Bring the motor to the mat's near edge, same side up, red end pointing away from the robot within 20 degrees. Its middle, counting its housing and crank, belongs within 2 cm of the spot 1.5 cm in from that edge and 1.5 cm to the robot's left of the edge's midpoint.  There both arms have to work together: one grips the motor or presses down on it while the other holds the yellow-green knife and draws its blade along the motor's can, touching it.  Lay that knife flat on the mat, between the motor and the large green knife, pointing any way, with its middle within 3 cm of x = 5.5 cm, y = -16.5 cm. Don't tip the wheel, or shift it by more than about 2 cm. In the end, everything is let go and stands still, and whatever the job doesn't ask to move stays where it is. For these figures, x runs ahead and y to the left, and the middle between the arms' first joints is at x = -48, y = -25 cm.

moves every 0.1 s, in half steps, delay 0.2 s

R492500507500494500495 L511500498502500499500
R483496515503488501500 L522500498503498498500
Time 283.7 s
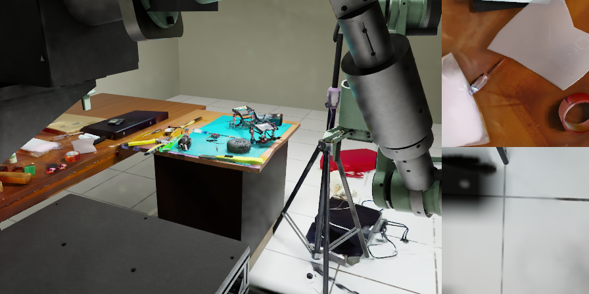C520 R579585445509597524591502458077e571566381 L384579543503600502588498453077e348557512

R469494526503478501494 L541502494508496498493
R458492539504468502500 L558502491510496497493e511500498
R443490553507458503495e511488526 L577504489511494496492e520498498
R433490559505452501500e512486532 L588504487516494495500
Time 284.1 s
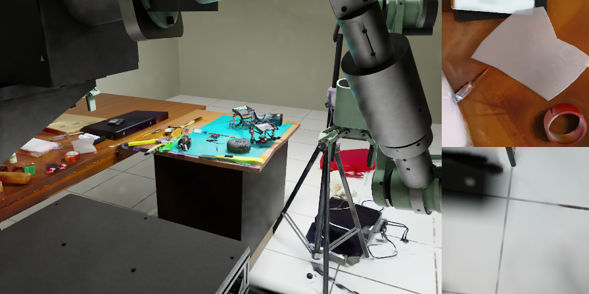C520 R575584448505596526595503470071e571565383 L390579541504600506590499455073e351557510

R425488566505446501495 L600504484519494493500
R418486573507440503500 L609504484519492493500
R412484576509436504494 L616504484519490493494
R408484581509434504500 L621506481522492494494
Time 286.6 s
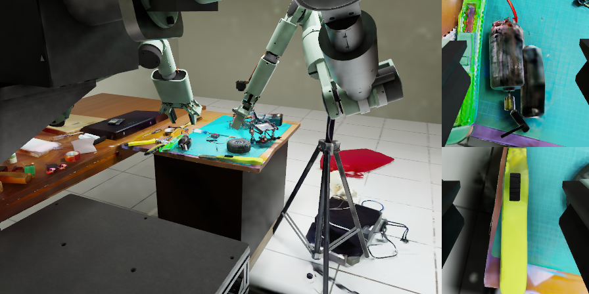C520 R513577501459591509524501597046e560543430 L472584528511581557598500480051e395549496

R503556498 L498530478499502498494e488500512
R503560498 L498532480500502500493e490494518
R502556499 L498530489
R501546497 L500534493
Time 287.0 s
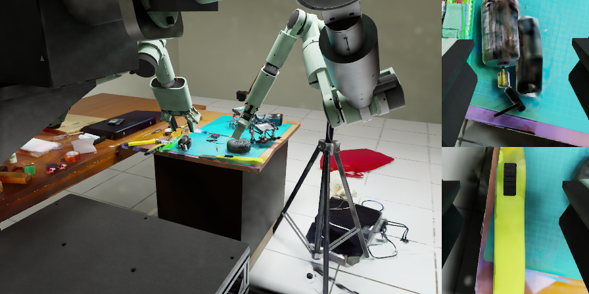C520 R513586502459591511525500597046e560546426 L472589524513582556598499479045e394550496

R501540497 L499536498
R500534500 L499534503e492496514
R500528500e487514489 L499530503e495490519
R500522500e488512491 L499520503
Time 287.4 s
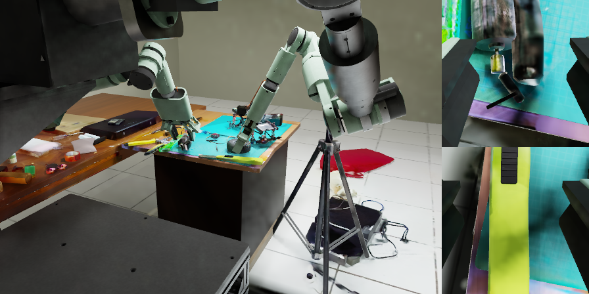C520 R514597502459591511525500597046e559550423 L472597523513582556598499479043e391551497

R497516499 L500516504
R500510500 L501512502
R500508500 L501508502e501490513
R500504500 Le502488515
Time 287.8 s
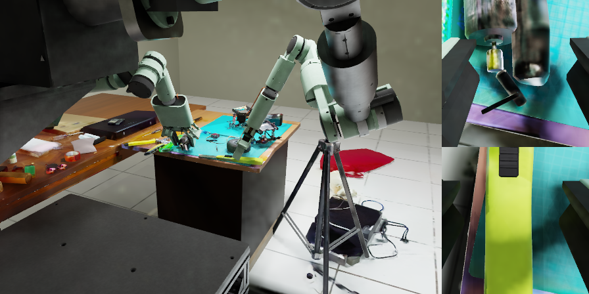C520 R514600502459591510525500597046e558551422 L472600523513582556598500478043e390551499

hold
hold
hold
hold
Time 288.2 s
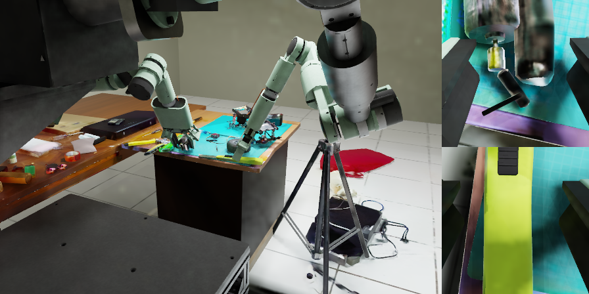C520 R514601502459591511525500597046e558552421 L472601524513582556598500478043e390550500

R501508497500504500488 L500502500498498501494
R503514493498504501488 L500506500499496503494
R502508496498502501460 L499504498501498502460
R502502499500502500468 L499500498500500500463
R500500500500500500477 L500500500500500500467e500494507
R500500500500500500477 L500502500500500500467
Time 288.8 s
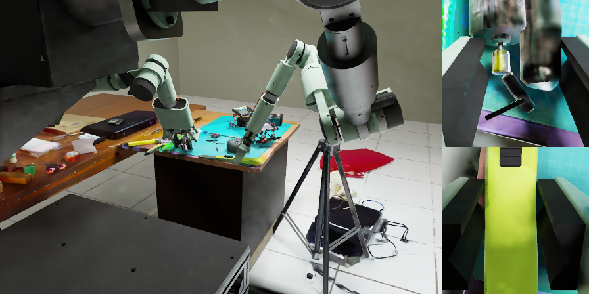C520 R514603501459591511527501596024e558553420 L472602524511582557598501480034e391549500

R500500500500500500477 L501500502500500500467
R517490494 L500492500
R533478489501500497490 L501484497
R552468485499500494490 L503482498
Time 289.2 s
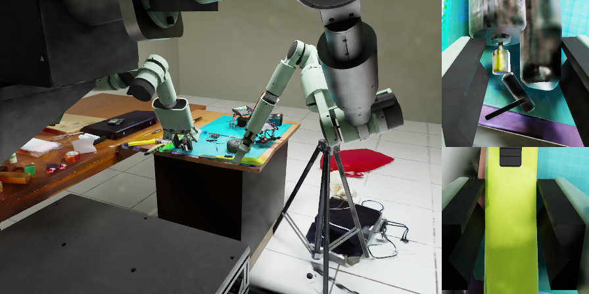C520 R514602500459591511527501596024e558553420 L472602523511582557598501480034e391549501

R562460484499500494490 L503482498
R552462490498500492490 L508490490500504500490e508482516
R539468495497500490490 L514498485500508500490e508482516
R528466504495500487490 L520500479500514500490
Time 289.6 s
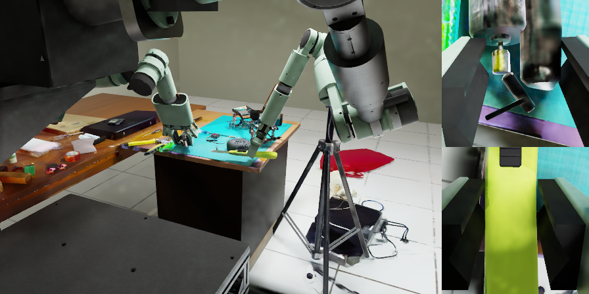C520 R525596497463592509527501596024e564550420 L473599523511582557598501480034e392548501

R524462509491500485490 L525502468500518500490
R519460512490500480490 L530504464500522500490
R517462513489502478490 L530504461500524500490
R510466513491500482490 L530504464500520500490e507486512
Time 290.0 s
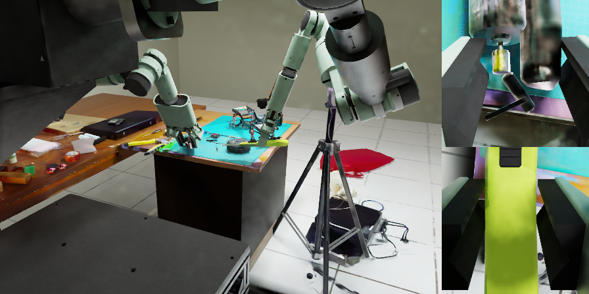C520 R532588498473596504527503596024e566543427 L477599517518582555595500468034e394545503

R507472512493500485490 L527506467500520500490e508482514
R500484507495500491490e471486522 L519504477500516500490
R494494506e472498512 L511506487500508500490
R470502509 L505510492
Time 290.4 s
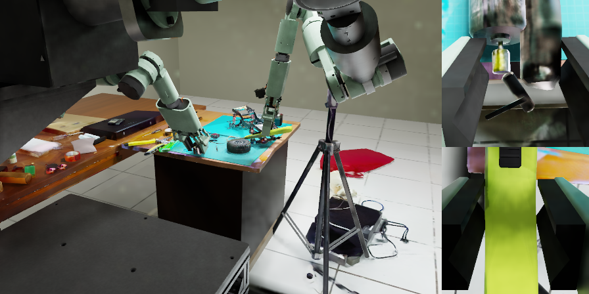C520 R534582500485599498528506596024e562535435 L484599509527582551589500454034e395544503

R450506514 L501512497
R438508516 L500512500e502490511
R433510517 L500512500e501488513
R442512512 L499506503
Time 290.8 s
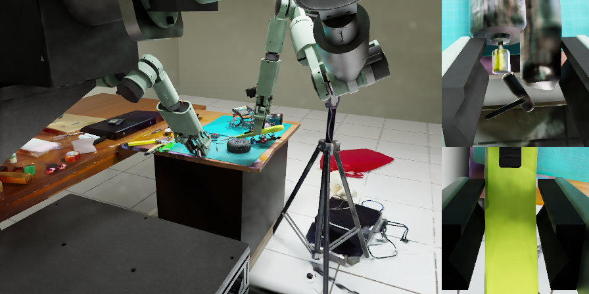C520 R526583502486599497529507596024e555534438 L485601507528582550587500451034e395544504

R452510505e453510503
R458510500e455512499
R458510497
R475508497
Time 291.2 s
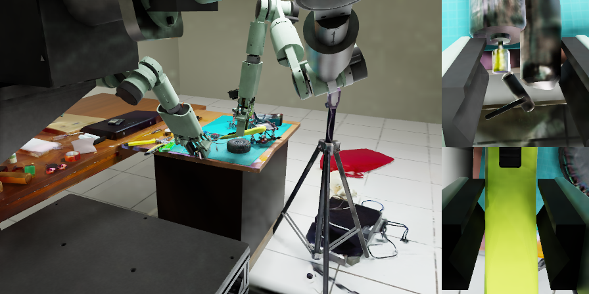C520 R515584505486599498528506596024e546535441 L485602507528582550587500451034e395543505

R490502499 Le503486512
Le503486512
hold
hold
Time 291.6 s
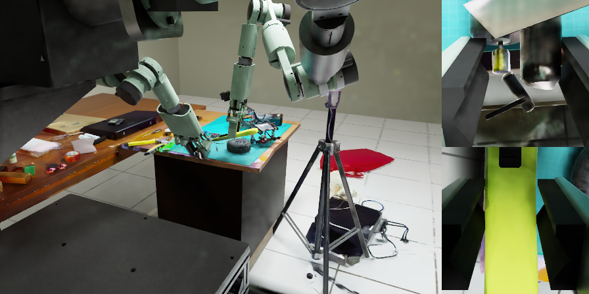C520 R510586504486599498528506596024e542536440 L485602508528582550587500451034e396541506

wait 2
R502504503
R506508506
R509510507502502499490
R510510508
